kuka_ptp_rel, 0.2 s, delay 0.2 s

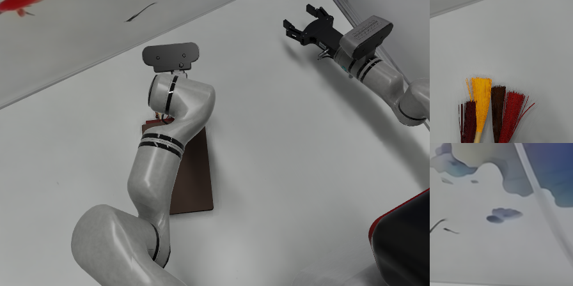R joints 3 122 -94 -72 -71 -6 81, 517 -244 94, 96 12 -27, 12 -99 1, 64. L joints -63 -106 120 52 130 65 -201, 474 77 35, 31 -14 -94, -40 -92 0, 29. Camera 169 172 806, 24 -13 -96, -48 -88 0

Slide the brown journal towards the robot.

L: PTP_REL {A1 0.13, A2 -0.28, A3 0.17, A4 -0.30, A5 0.15, A6 -0.41, A7 0.05}
L: GRIP(27.7)
